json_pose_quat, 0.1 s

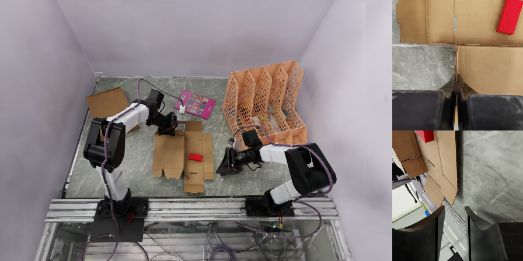R 156 -106 33, -2 79 -61, -1 -61 -79, 31. L 327 108 75, 1 -68 -73, -100 -2 1, 1. Camera -186 43 943, 52 -4 -85, -1 -100 4
{"right": {"position": [0.156, -0.106, 0.033], "rotation": [0.443, -0.896, -0.001, 0.012], "gripper": 0.031}, "left": {"position": [0.327, 0.108, 0.075], "rotation": [0.258, 0.664, -0.652, 0.259], "gripper": 0.001}}

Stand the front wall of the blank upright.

{"right": {"position": [0.149, -0.095, 0.029], "rotation": [0.455, -0.890, -0.005, 0.009], "gripper": 0.030}, "left": {"rotation": [0.257, 0.664, -0.653, 0.258], "gripper": 0.000}}
